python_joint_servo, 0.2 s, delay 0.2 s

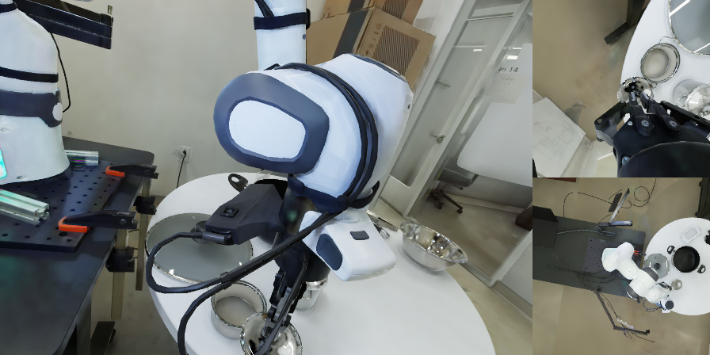R joints -39 30 5 -132 -10 163 5, 432 -279 99, 1 0 -100, 51 86 0, 17. Camera 278 -511 411, 30 88 -37, 94 -20 28
arm.servo_j([-0.686, 0.523, 0.085, -2.307, -0.166, 2.839, 0.083])
arm.gripper.move(0.017)

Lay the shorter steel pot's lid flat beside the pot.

arm.servo_j([-0.701, 0.668, 0.074, -2.172, -0.170, 2.842, 0.055])
arm.gripper.move(0.000)
